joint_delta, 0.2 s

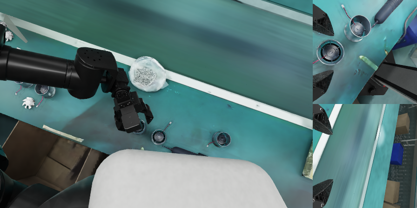R joints 3 -7 -48 -130 31 47 93, 381 -445 254, 77 31 -55, 38 -92 2, 92. L joints -68 59 -111 -118 -2 5 -54, 197 127 38, -36 -30 -88, -64 77 0, 73. Camera 161 40 880, 16 6 -98, 35 -94 0

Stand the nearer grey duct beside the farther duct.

L500499500501500500501496
